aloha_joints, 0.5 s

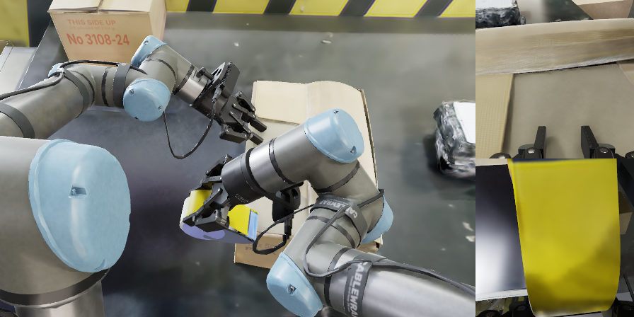R joints -38 -83 -128 -20 113 159, 340 56 251, 3 68 -74, -99 13 7, 56. L joints -96 -118 -89 -73 37 104, 576 -82 180, -21 -79 -57, -97 26 0, 36. Camera 3 0 855, 59 -4 -80, -2 -100 3
[-1.680, -2.068, -1.560, -1.272, 0.642, 1.809, 0.41, -0.663, -1.444, -2.237, -0.352, 1.967, 2.775, 0.64]

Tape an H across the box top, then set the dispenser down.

[-1.680, -2.068, -1.560, -1.272, 0.642, 1.809, 0.41, -0.640, -1.499, -2.222, -0.285, 1.961, 2.805, 0.18]
